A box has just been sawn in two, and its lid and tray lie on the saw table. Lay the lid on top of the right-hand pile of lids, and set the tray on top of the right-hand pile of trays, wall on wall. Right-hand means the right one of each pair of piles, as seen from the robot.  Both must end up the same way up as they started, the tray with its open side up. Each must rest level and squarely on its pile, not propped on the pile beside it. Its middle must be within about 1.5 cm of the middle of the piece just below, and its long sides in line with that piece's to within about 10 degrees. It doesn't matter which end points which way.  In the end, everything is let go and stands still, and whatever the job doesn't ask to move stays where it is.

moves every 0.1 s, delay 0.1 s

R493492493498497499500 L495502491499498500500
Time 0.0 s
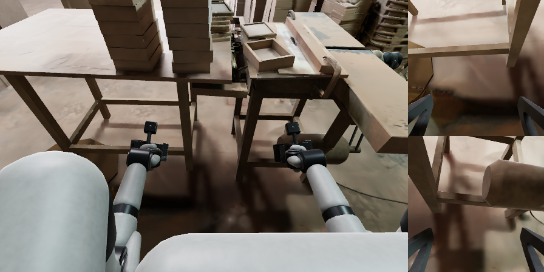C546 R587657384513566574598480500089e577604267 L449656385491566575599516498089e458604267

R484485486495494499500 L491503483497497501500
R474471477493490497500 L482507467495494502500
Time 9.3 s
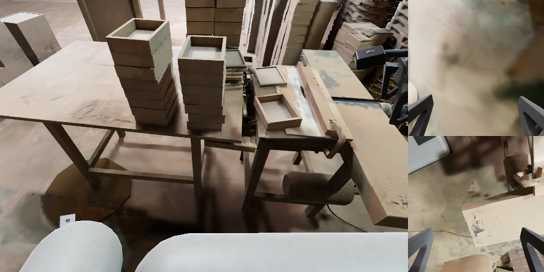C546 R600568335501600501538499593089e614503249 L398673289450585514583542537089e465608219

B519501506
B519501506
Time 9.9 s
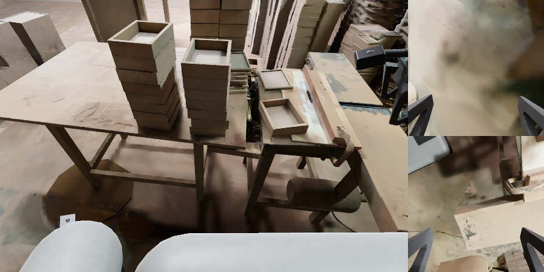C546 R600568335501600501538499593089e614503249 L398673289450585514583542537089e465608219

B520501506
B520501506
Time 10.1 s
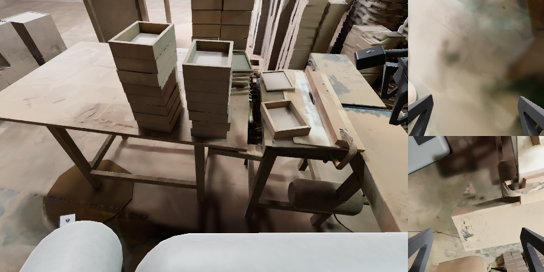C546 R600568335501600501538499593089e614503249 L398673289450585514583542537089e465608219

B519501506
B519500506
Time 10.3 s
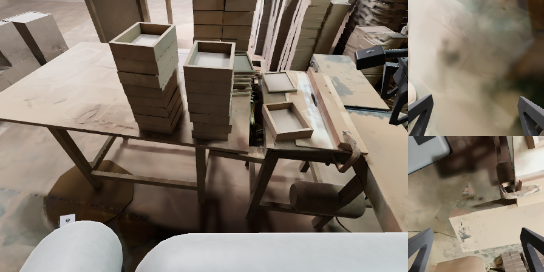C546 R600568335501600501538499593089e614503249 L398673289450585514583542537089e465608219

B519500506
B519500506
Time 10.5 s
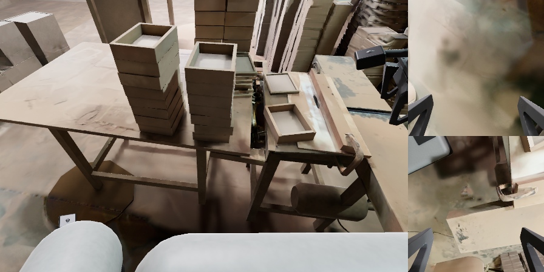C546 R600568335501600501538499593089e614503249 L398673289450585514583542537089e465608219

B519501506
B519501506
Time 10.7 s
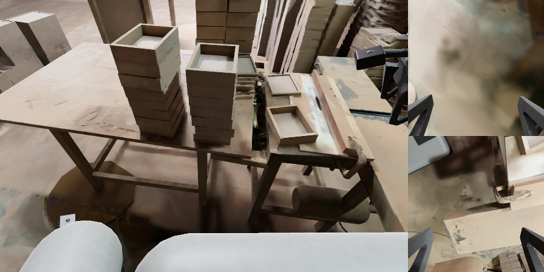C546 R600568335501600501538499593089e614503249 L398673289450585514583542537089e465608219

B519501506
B519501506
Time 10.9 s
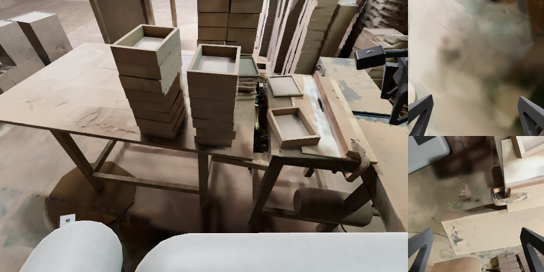C546 R600568335501600501538499593089e614503249 L398673289450585514583542537089e465608219

B519501506
B519501506
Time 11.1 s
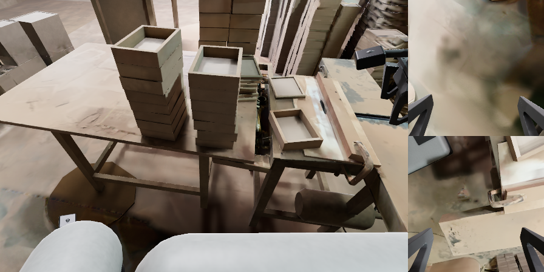C546 R600568335501600501538499593089e614503249 L398673289450585514583542537089e465608219

B519501506
B520501506
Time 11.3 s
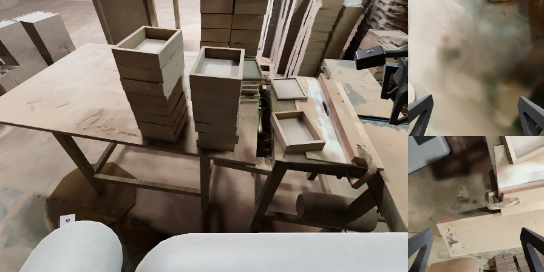C546 R600568335501600501538499593089e614503249 L398673289450585514583542537089e465608219

B520500506
B520500506
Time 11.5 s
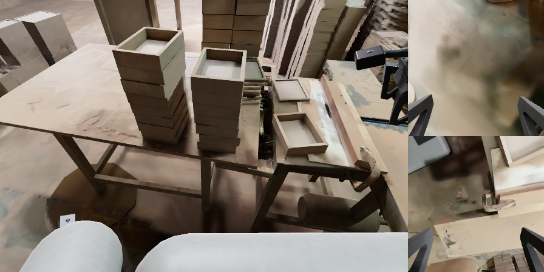C546 R600568335501600501538499593089e614503249 L398673289450585514583542537089e465608219

B519500506
B519501506
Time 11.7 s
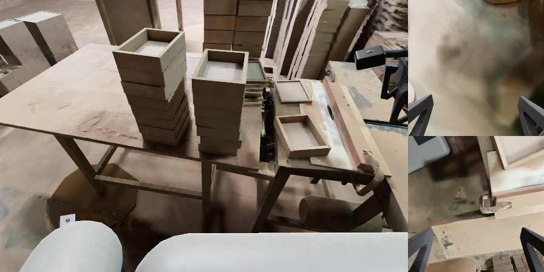C546 R600568335501600501538499593089e614503249 L398673289450585514583542537089e465608219

B519501506
B519501506
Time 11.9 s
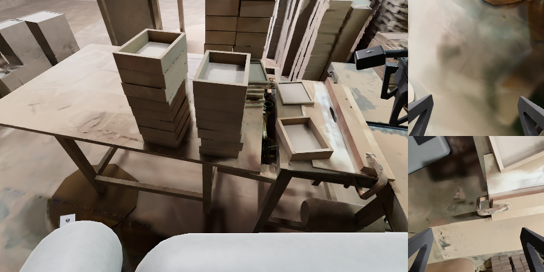C546 R600568335501600501538499593089e614503249 L398673289450585514583542537089e465608219

B519501506
B519501506
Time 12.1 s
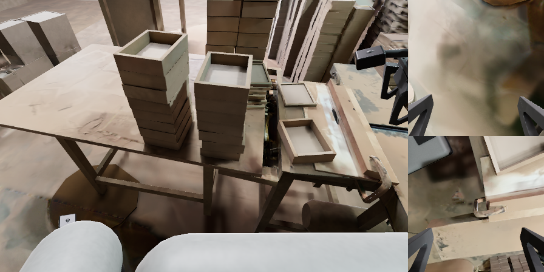C546 R600568335501600501538499593089e614503249 L398673289450585514583542537089e465608219

B519501506
B519501506
